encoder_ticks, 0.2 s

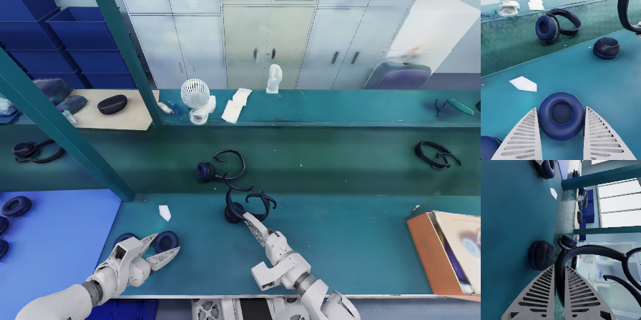R joints -85 -44 -51 -119 -55 -34 6, 294 -32 88, 88 36 -31, 31 6 95, 15. L joints 88 40 -1 -107 -6 48 -49, 288 259 33, 50 -44 -75, -66 -75 0, 84. Base. Camera 80 44 744, 57 -13 -81, -22 -98 0
1076,1550,1464,699,1417,1657,2113,15,3048,2506,2036,833,1980,2594,1487,84,0,0,2048

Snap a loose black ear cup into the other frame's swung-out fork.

1076,1550,1464,699,1417,1657,2113,0,3047,2507,2035,827,1980,2602,1484,43,0,0,2048
